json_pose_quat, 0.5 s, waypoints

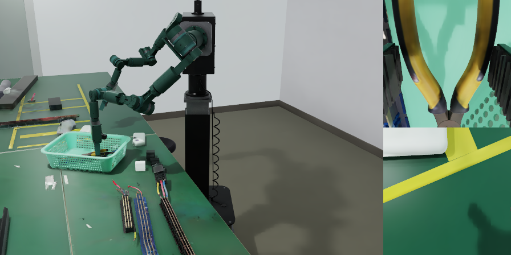R 577 -299 163, 43 -3 -90, -5 -100 1, 79. L 501 247 89, 1 0 -100, -29 96 0, 52. Base. Camera 19 2140 907, 0 -94 -34, -100 0 0
{"right": {"position": [0.577, -0.299, 0.163], "rotation": [0.010, 0.975, -0.023, 0.220], "gripper": 0.079}, "left": {"position": [0.501, 0.247, 0.089], "rotation": [0.005, -0.148, 0.989, -0.001], "gripper": 0.052}, "base": [0.000, 0.000, 0.000]}

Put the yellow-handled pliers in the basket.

{"right": {"gripper": 0.080}, "left": {"position": [0.500, 0.252, 0.057], "rotation": [0.001, -0.147, 0.989, 0.000], "gripper": 0.039}, "base": [0.000, 0.000, 0.001]}
